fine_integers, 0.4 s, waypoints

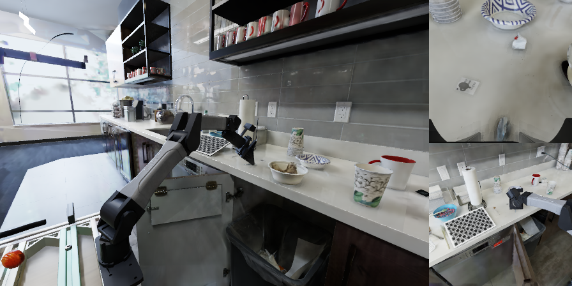R 612 89 20, 68 -45 -58, -54 -84 2, 51. Camera -48 -425 290, 63 75 -22, 77 -64 2
61177,8884,1960,24725,-7174,12634,5140

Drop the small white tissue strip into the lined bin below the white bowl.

61350,8867,588,24900,-7011,12655,5139
